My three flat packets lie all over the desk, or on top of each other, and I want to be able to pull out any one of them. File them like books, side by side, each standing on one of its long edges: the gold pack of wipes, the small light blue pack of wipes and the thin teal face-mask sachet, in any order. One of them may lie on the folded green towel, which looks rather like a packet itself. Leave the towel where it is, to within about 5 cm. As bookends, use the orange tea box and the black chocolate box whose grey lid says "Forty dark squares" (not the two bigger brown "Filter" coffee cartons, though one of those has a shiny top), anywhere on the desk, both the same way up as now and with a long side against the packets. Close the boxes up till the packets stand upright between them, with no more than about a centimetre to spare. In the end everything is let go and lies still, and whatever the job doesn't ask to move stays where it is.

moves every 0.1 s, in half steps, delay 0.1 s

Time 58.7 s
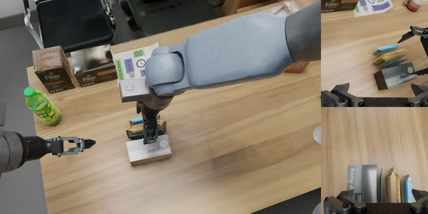C565 R483692322476597495480500598098e566560306 L447665304540584536591462486103e427536213

R498490570497510512500e521516512
R509492609497514516500e531526519
R526492643496518518500e540534521
R552490669498520520500e548540522
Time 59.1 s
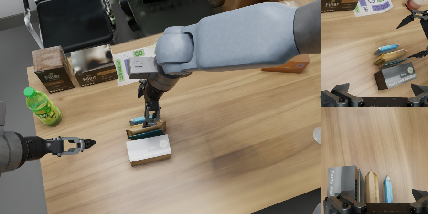C565 R484689341465594494487501599098e572564309 L447665304540584536591462486103e427536213

R588494688502522518500e554544521
R630500692505522514500e561550519
R671506685505520508500e563554517
R711514668506518502500e563556513
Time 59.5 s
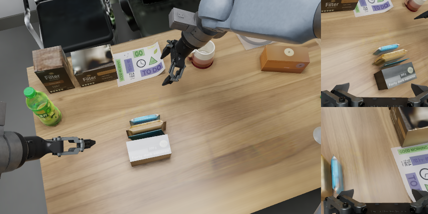C565 R503688373455589500498500600098e582571312 L447665304540584536591462486103e427536213

R743520645506516497500e563556509
R768524611507512491500e564556503
R776524578505510484500e560552499
R773522543502508480500e554550497
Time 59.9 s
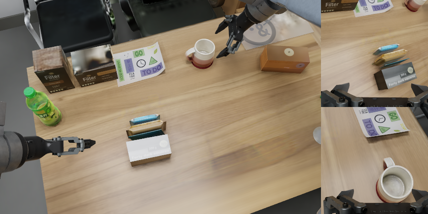C565 R559692399459591507507496600098e597583313 L447665304541584536591462486103e427536213

R756516516500506478500e549544494
R729510495498506478500e543538492
R688504484496504480500e535530493
R640500482495502484500e525524494
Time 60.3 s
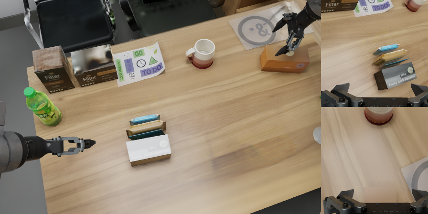C565 R601694399471596506509497600098e605590312 L447665304541584536591462486103e427536213

R583500487499502490500e514512497
R535502495e504504498
R506502499
hold
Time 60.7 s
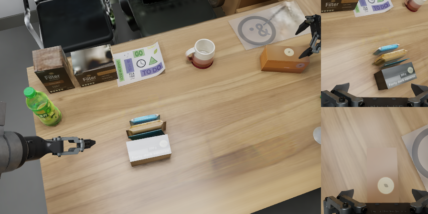C565 R617694397477597505510497599098e608593311 L447665304541584536591462486103e427536213

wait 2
R498512502
R496522502500498500500
R496542502
R492554503498496500500
